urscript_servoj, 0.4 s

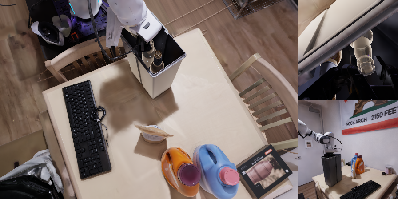R joints -32 -8 42 -123 21 118 -65, 505 154 294, -1 23 -97, -89 44 11, 35. Camera 897 -20 1023, -25 11 -96, 42 91 -1
servoj([-0.5621, -0.1408, 0.7336, -2.1533, 0.3750, 2.0552, -1.1323])
rq_move(154)

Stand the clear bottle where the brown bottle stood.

servoj([-0.5536, -0.1224, 0.7356, -2.1418, 0.3609, 2.0524, -1.1169])
rq_move(254)
